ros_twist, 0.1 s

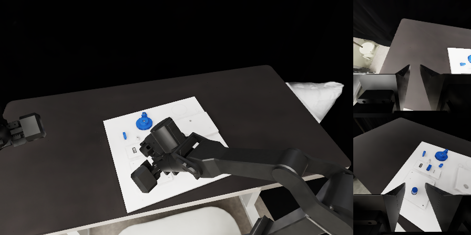R 292 -26 98, 56 42 -71, 60 -80 0, 43. L 370 318 201, 58 12 -81, 21 -98 1, 22. Camera -122 -4 708, 67 -16 -72, -23 -97 0

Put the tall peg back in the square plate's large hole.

right_twist: {linear: {x: 0.002, y: -0.011, z: -0.008}, angular: {x: 0.00, y: 0.02, z: -0.06}}
right_gripper: {position: 0.043}
left_twist: {linear: {x: 0.000, y: 0.000, z: 0.000}, angular: {x: 0.00, y: 0.00, z: 0.00}}
left_gripper: {position: 0.022}
